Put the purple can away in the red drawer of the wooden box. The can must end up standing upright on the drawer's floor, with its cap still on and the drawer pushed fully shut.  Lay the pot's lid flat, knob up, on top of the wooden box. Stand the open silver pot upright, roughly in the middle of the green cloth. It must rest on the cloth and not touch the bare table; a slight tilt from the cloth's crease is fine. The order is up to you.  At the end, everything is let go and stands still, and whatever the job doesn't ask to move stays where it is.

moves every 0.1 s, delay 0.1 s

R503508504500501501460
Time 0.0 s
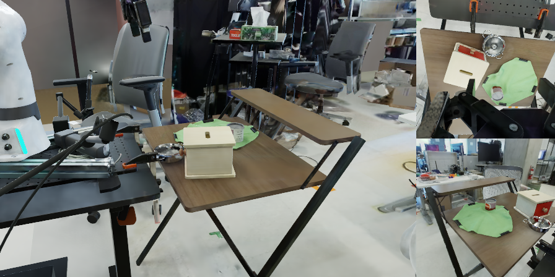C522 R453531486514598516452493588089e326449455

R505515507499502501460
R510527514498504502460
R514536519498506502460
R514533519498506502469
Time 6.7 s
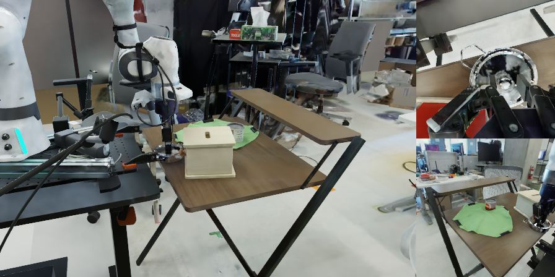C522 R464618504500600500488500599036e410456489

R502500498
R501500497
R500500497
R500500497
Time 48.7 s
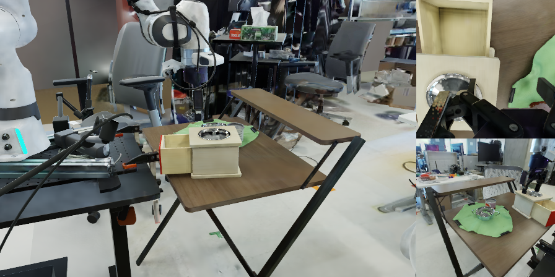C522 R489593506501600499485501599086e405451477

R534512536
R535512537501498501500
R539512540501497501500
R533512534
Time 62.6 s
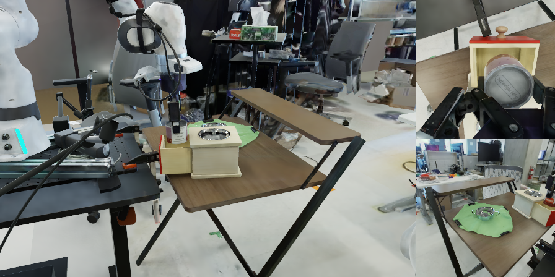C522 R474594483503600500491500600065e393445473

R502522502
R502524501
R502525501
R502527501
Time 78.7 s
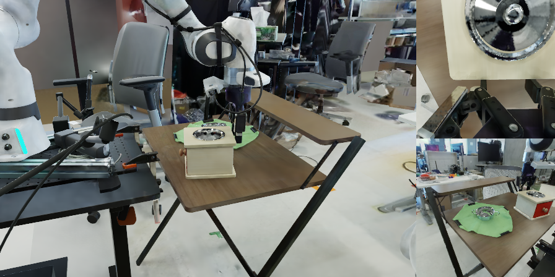C522 R519603487500600500492500600068e425467470

R506460500500500500521
R502447500500500501512
R498440500
R496442500
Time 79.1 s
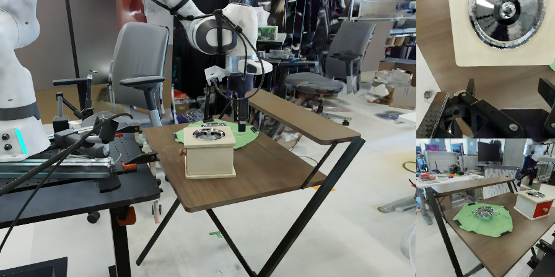C522 R521593487501600500493501600089e421464470

R494448499
R494461498
R494473497
R495486497
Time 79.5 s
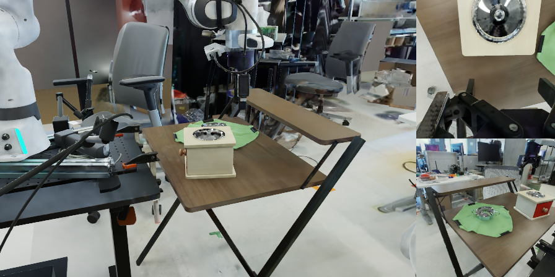C522 R521578488502600499493501600089e415458471

R496494497
R496499497
R496500498
R497500498
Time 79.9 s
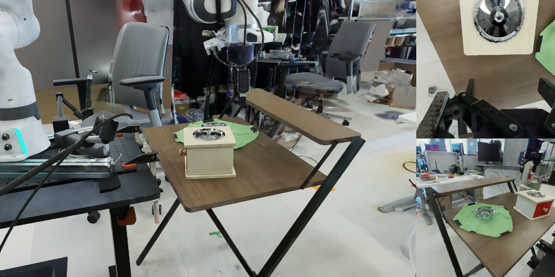C522 R520575488501600499493501600089e414457471

R497499498
R498499498
hold
hold
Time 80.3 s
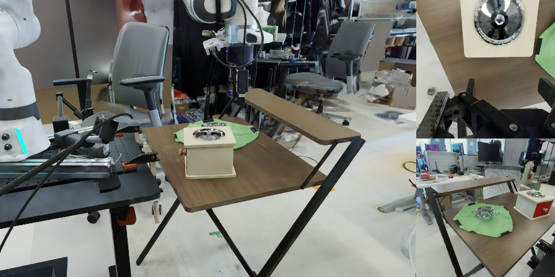C522 R519576487500600500492500600089e413457470

hold
R502499501
R502499501
R502499500
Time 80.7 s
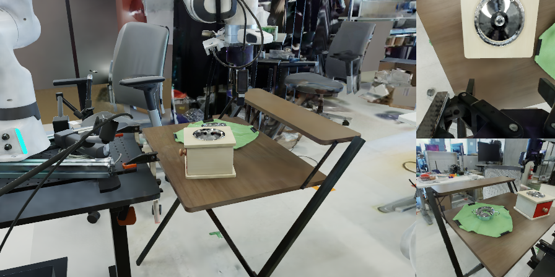C522 R519576487500600500492500600089e413457470

hold
hold
hold
hold
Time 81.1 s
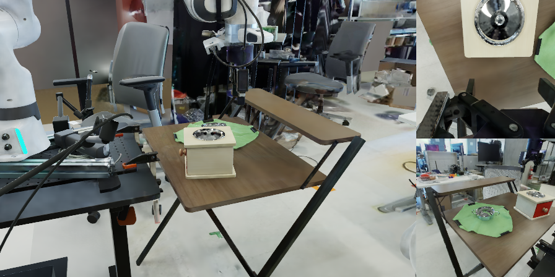C522 R519575487500600500492500600089e413457470

hold
hold
hold
hold
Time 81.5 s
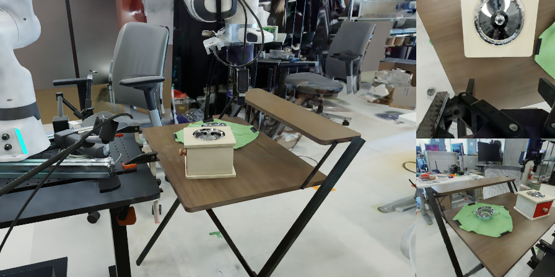C522 R519575487500600500492500600089e413457470

hold
hold
hold
hold
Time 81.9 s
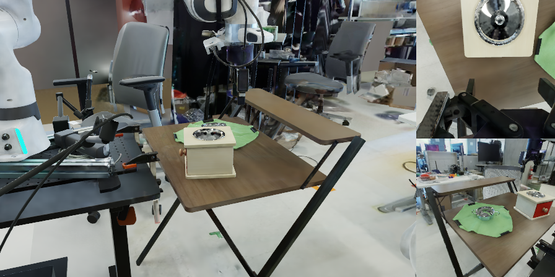C522 R519575487500600500492500600089e413457470

done
